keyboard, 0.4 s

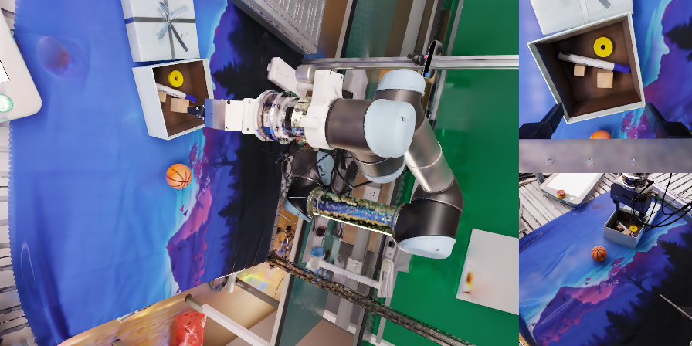R 421 451 -73, 1 100 0, 99 -1 -13, 100. Camera 579, 75 58 -33, 61 -79 0

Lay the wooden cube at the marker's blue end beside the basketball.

> a1 f23 x58
